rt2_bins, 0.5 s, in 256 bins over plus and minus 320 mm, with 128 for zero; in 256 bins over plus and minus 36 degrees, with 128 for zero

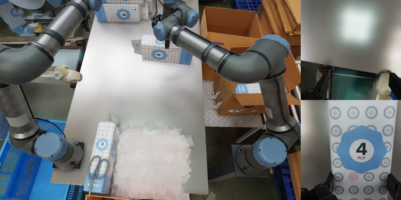R 646 -45 481, 0 0 -100, 99 -11 0, 74. L 660 402 595, 0 0 -100, -99 -15 0, 88. Camera -201 27 1415, 44 2 -90, 3 -100 -1

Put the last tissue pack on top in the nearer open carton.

0 128 128 128 128 128 128 158 128 128 128 128 128 128 0
